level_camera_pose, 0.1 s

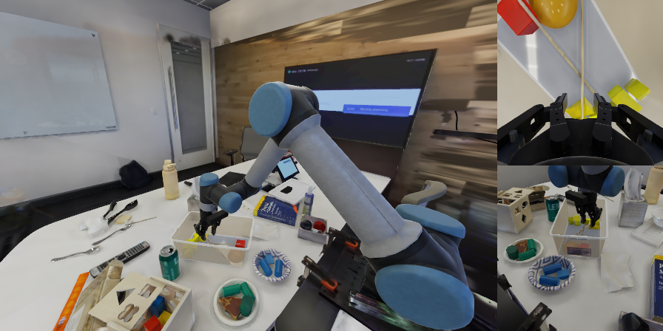R -167 591 682, -7 100 6, -70 0 -71, 44. Camera 645, 1 34 94, 100 -3 0
R458648421493600506430500429044

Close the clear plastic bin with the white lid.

R458647421493600506430500429044
